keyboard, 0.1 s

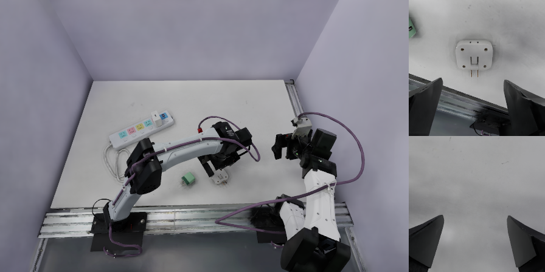R 332 722 384, -18 58 79, 98 1 21, 87. L 73 765 305, -9 98 18, 85 -2 52, 86. Camera 857, 1 86 51, 100 -2 0

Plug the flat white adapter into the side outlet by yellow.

-
